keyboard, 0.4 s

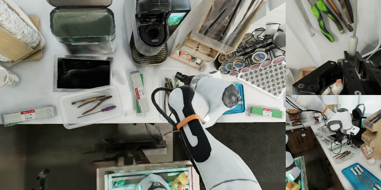R 309 784 136, -10 94 33, -91 -22 36, 15. Camera 891, 16 98 6, 99 -16 0

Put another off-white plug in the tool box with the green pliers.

> a27 f19 w11 q4 j1 x14
